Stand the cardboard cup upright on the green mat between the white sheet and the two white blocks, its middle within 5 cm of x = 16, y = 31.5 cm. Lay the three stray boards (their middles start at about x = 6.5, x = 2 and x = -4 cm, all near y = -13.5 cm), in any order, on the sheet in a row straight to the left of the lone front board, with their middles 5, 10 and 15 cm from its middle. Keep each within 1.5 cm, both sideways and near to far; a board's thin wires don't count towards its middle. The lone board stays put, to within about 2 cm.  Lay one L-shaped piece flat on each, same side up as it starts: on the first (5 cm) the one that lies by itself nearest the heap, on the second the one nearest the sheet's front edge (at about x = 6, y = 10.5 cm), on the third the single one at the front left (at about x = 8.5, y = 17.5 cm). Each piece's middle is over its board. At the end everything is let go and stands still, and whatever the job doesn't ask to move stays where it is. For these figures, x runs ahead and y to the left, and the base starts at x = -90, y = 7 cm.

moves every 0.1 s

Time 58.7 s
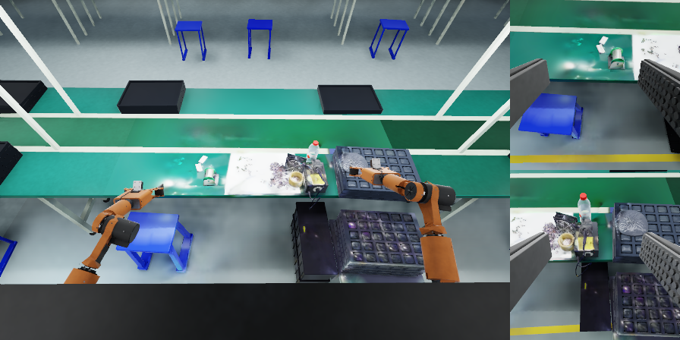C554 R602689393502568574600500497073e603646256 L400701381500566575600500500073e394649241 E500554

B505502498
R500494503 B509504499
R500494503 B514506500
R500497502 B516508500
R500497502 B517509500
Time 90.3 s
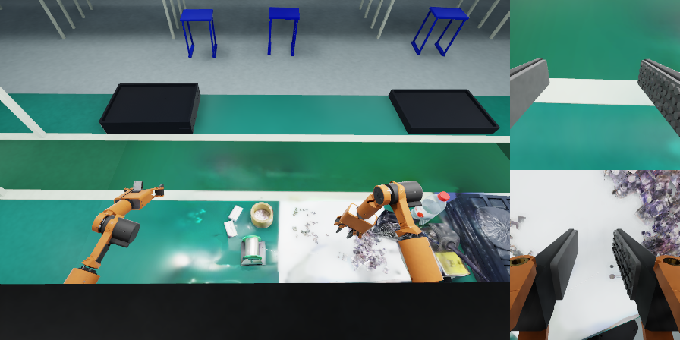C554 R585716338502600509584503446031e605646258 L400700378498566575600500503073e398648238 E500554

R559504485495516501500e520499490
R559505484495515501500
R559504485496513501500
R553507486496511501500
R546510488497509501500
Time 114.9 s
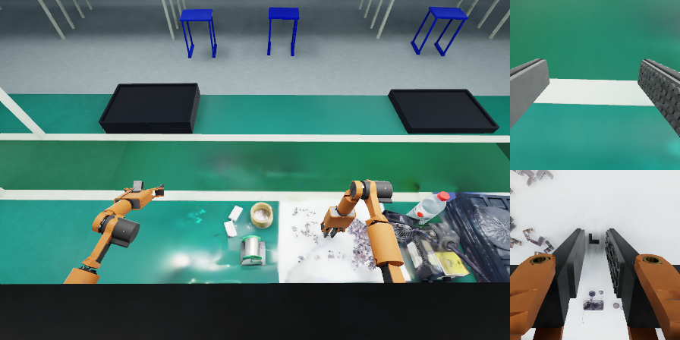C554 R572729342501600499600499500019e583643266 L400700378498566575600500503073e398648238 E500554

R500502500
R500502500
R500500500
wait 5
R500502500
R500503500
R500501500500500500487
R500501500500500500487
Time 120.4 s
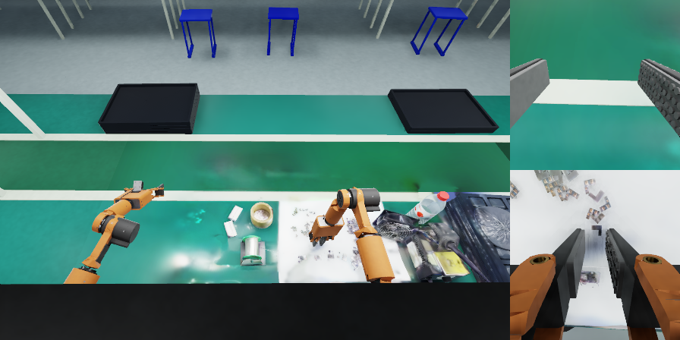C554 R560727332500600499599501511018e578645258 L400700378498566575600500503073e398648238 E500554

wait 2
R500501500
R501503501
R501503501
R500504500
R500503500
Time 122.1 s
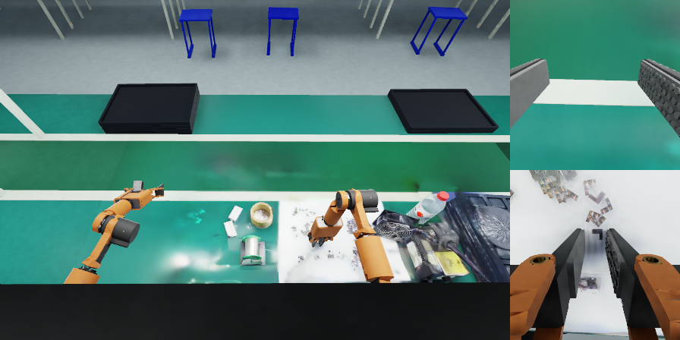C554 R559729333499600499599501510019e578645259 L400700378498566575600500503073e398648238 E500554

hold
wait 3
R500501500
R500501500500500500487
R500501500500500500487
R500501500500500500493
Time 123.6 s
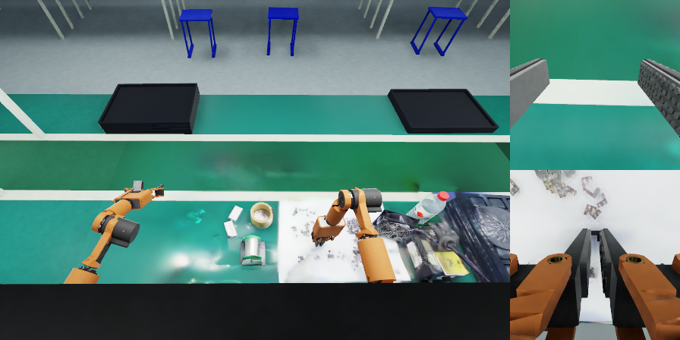C554 R560724330500600499599500510007e578645256 L400700378498566575600500503073e398648238 E500554

R496493474
R496501471
R497508480
R498513488
R499510496e506502496
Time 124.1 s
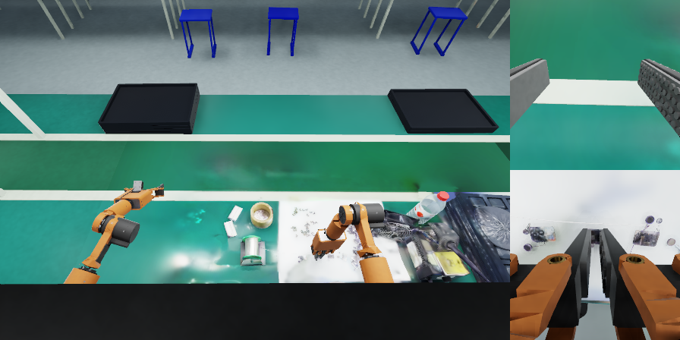C554 R558726320500600499599500511007e578647246 L400700378498566575600500503073e398648238 E500554

R500507498e507502499
R501503500
R500501500
hold
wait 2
R500500500500500500513
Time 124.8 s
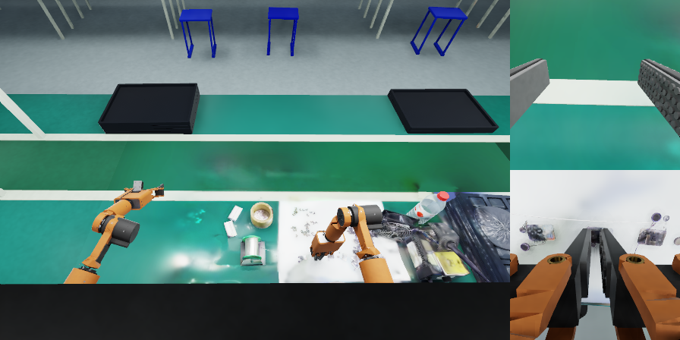C554 R558727320500600499599500511008e579647246 L400700378498566575600500503073e398648238 E500554

R500500500500500500513
R500500500500500500510
hold
hold
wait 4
R498494503500496500500
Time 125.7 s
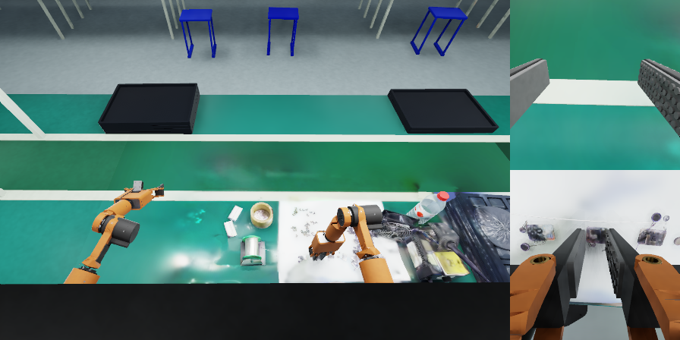C554 R558727320500600499599500512018e579647247 L400700378498566575600500503073e398648238 E500554

R496487505500492500500
R487490516501482500500
R479496526501473500500
R476498531500472500500
R475498533500471500500
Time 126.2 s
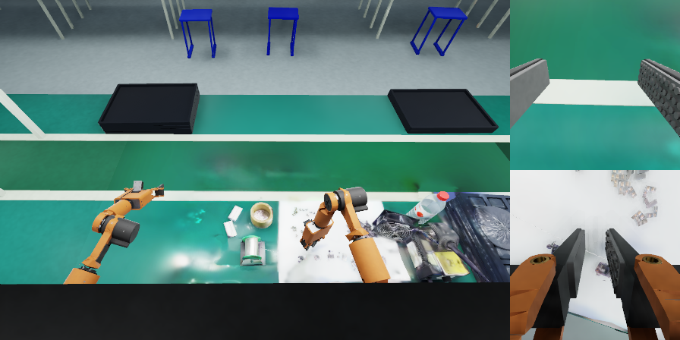C554 R550724330501600499586500552018e579645259 L400700378498566575600500503073e398648238 E500554

R478501529500477500500
R481504526501483500500
R488508514500491500500
R495509506
R499505502
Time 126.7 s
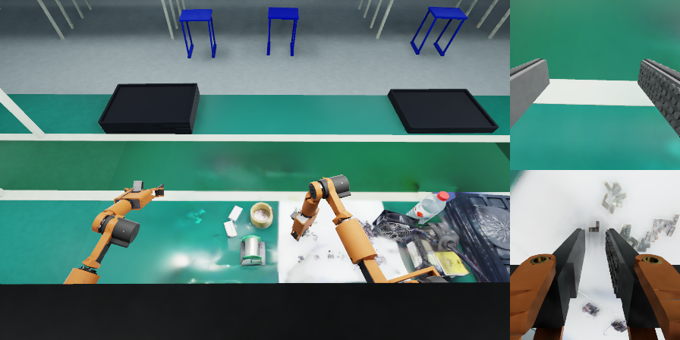C554 R543727339501600499573500569018e576641271 L400700378498566575600500503073e398648238 E500554

hold
hold
hold
R498502501
R497503502
R497503502
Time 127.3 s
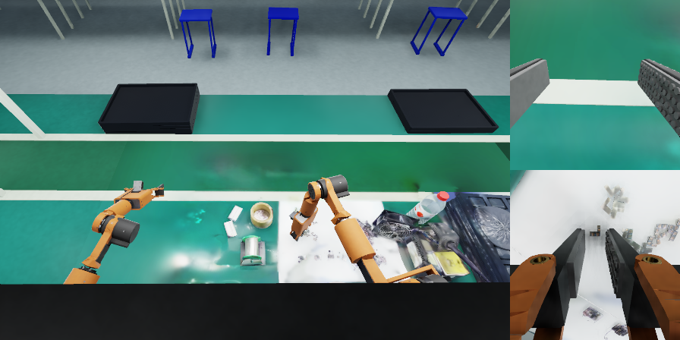C554 R542728339500600499573500569018e576641271 L400700378498566575600500503073e398648238 E500554

R498503501
R499503501
R500502500
R500501500
R500502501
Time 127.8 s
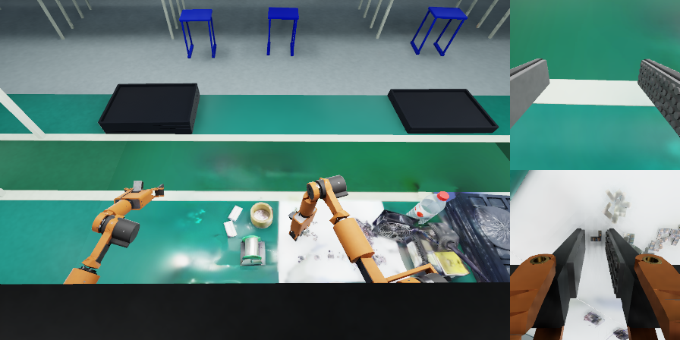C554 R541729340500600499573501568018e575641272 L400700378498566575600500503073e398648238 E500554

R500502500
R500500500
R500500500
hold
hold
hold
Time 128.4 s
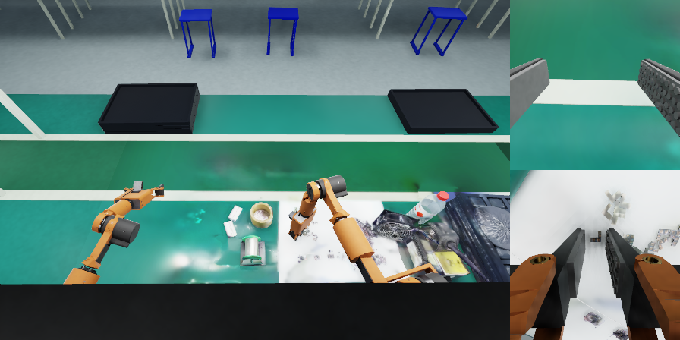C554 R541729340500600499573500568018e575640272 L400700378498566575600500503073e398648238 E500554

R500500500500500500488
R500500500500500500488
R500501499500500500493
hold
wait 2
R500493499500503500500
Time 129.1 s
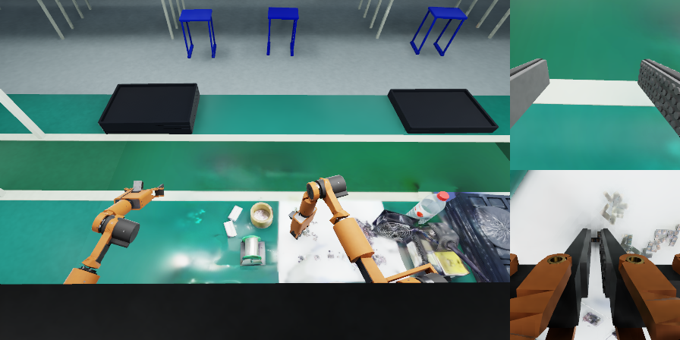C554 R541729340501600499574500568007e575641271 L400700378498566575600500503073e398648238 E500554

R500487499500507500500
R502487489500516500500
R504487479500524500500
R506494470500526500500
R507500465500527500500
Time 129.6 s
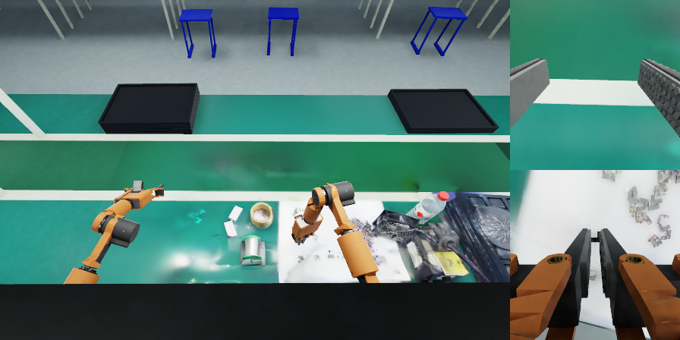C554 R543723330500600500594500535007e574643261 L400700378498566575600500503073e398648238 E500554

R506501467499523500500e502508467
R505501471499519500500e504506472
R504507480500511500500
R503512487500504500500
R502511494
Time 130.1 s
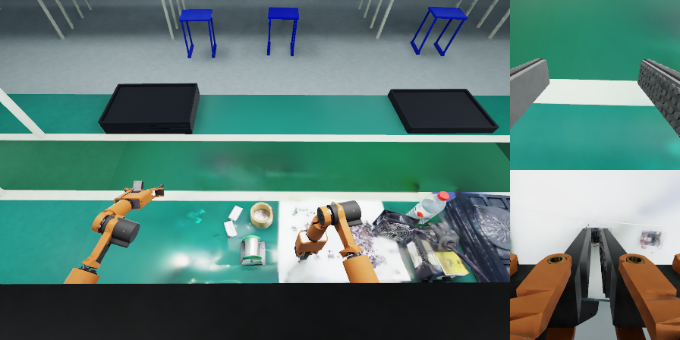C554 R544726319500600499599500512008e574646249 L400700378498566575600500503073e398648238 E500554

R500508498
R500504500
Re505501501
Re505501501
hold
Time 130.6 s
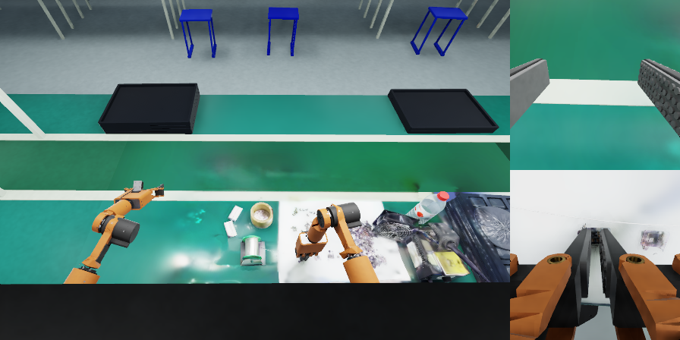C554 R545728319500600499599500511008e575646248 L400700378498566575600500503073e398648238 E500554

hold
hold
R500500500500500500513
R501500500500500500513
R500500500500500500510
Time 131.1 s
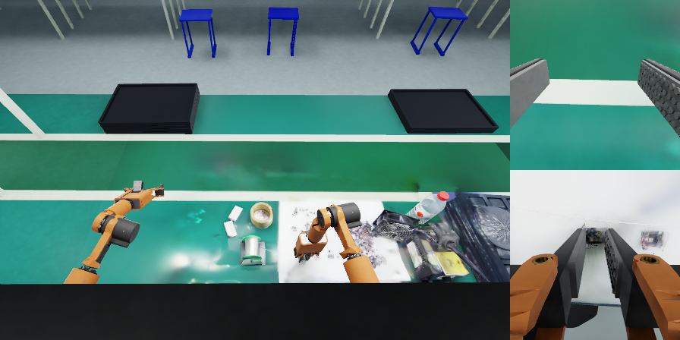C554 R545728319500600499599500511018e575646248 L400700378498566575600500503073e398648238 E500554

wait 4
R500500500
R500499500
R500493500
R501488500502500500500
R507478496505502500500
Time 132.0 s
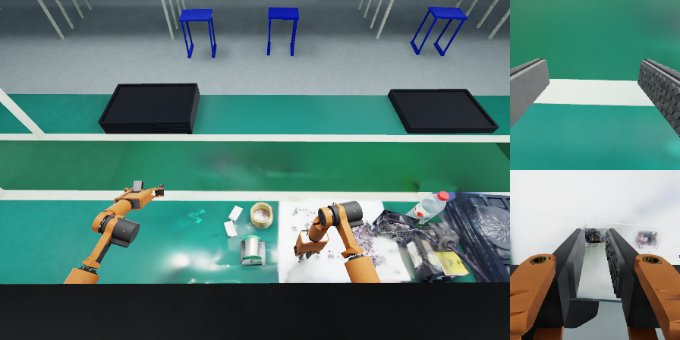C554 R545723319500600502599500511018e576646246 L400700378498566575600500503073e398648238 E500554

R514469491508504500500
R520471487508505500500e519505467
R524476484508504501500e522504466
R523482485506502500500
R517486487504502500500
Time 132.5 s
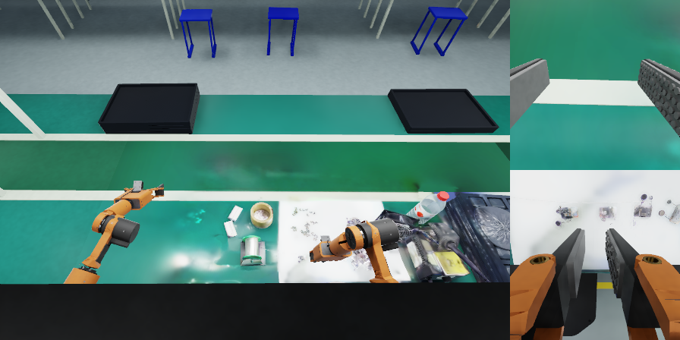C554 R556710313500599515600500504018e584648232 L400700378498566575600500503073e398648238 E500554

R511491493
R507495495
R503497497
hold
hold
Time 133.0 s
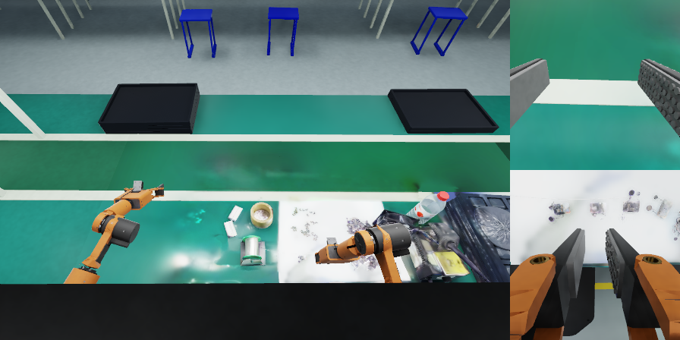C554 R558708311500599517600500503018e586648229 L400700378498566575600500503073e398648238 E500554

hold
hold
hold
hold
hold
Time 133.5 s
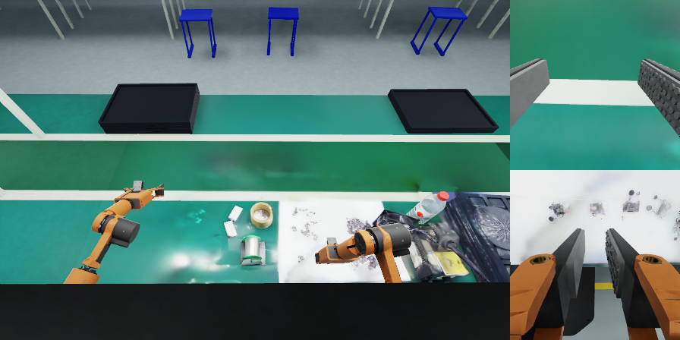C554 R558708311500599517600500503018e586648229 L400700378498566575600500503073e398648238 E500554

hold
hold
hold
hold
hold
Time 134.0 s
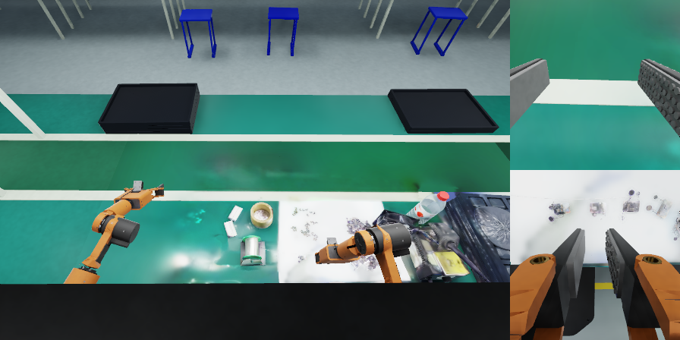C554 R558708311500599517600500503018e586648229 L400700378498566575600500503073e398648238 E500554

done
